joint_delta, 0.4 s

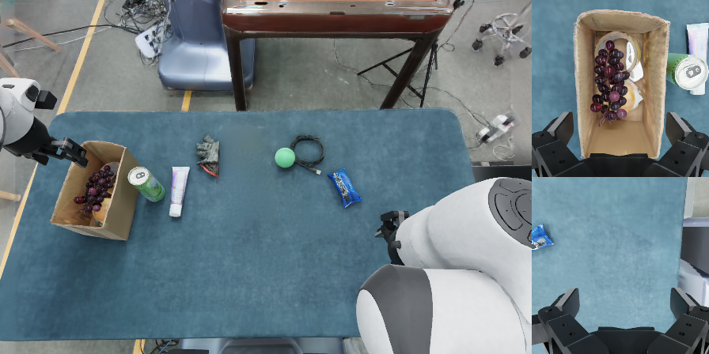R joints 0 -41 0 -154 0 114 44, 329 -252 308, 1 0 -100, -100 -2 -1, 85. L joints 32 4 -13 -118 1 122 -24, 533 433 267, 0 -1 -100, -5 -100 1, 85. Camera 255 -29 870, 39 0 -92, 3 -100 1

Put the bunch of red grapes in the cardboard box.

done
